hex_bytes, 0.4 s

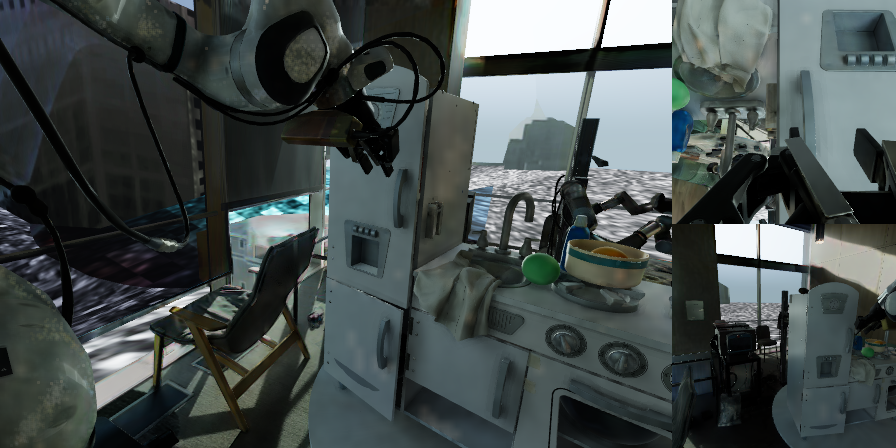R 80 44 630, 46 72 52, -74 -1 67, 45. Camera 266, 1 24 97, 100 -3 0

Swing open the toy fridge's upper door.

7FF7F97FA80980D7F07E7
